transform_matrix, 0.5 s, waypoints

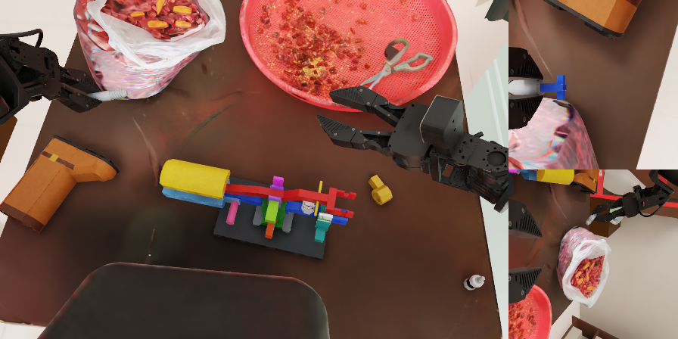R 478 -134 251, 51 79 -33, 86 -44 26, 38. L 567 331 113, 37 -27 -89, 92 23 31, 20. Camera 73 -45 819, 45 4 -89, 9 -100 0
right matrix: -0.062 0.857 0.511 0.478 0.420 -0.442 0.793 -0.134 0.906 0.264 -0.332 0.251; gripper: 0.038
left matrix: -0.122 0.922 0.367 0.567 0.935 0.231 -0.269 0.331 -0.332 0.310 -0.891 0.113; gripper: 0.020

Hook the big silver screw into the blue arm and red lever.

right matrix: -0.203 0.799 0.566 0.386 0.243 -0.519 0.820 -0.112 0.949 0.304 -0.089 0.273; gripper: 0.037
left matrix: 0.145 0.889 0.434 0.527 0.925 0.035 -0.379 0.227 -0.352 0.456 -0.817 0.161; gripper: 0.008
